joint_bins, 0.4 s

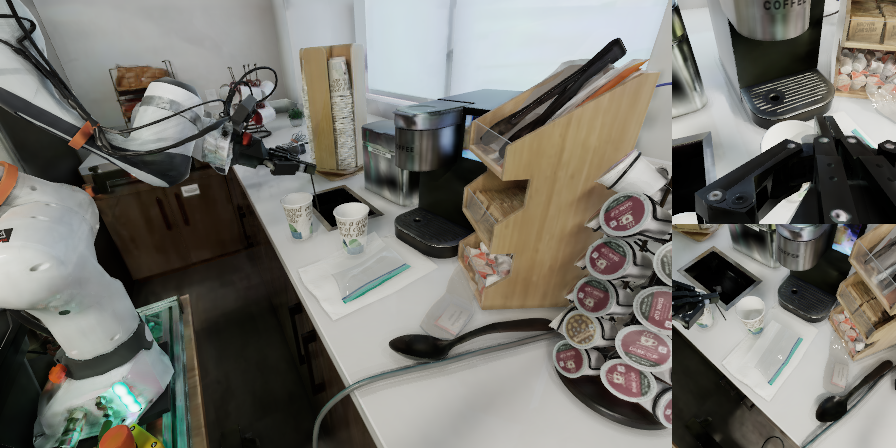R joints 1 -39 24 -164 -94 153 -53, 446 106 238, 87 -29 -41, -32 -95 -2, 3. Camera 225 -552 477, 33 81 -49, 90 -42 -9

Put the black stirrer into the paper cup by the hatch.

137 143 156 143 160 104 123 0
